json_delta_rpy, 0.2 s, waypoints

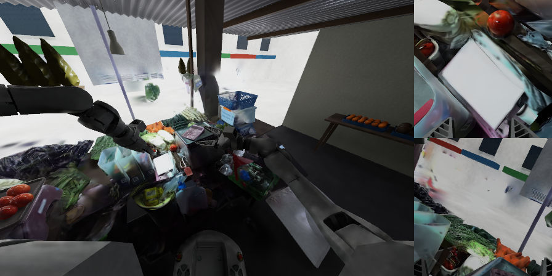R 462 55 371, 46 88 -9, 82 -39 41, 104. L 409 364 286, 49 1 -87, -24 -96 -14, 50. Base. Camera -99 25 722, 83 0 -55, 0 -100 0

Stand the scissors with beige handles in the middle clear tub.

{"right": {"position": {"x": 0.0, "y": 0.1, "z": -0.2}, "rotation": {"roll": 0.0, "pitch": -0.1, "yaw": 0.0}, "grip": 0.88}, "left": {"position": {"x": 0.9, "y": -9.3, "z": -7.5}, "rotation": {"roll": -0.5, "pitch": -0.8, "yaw": 1.6}}}
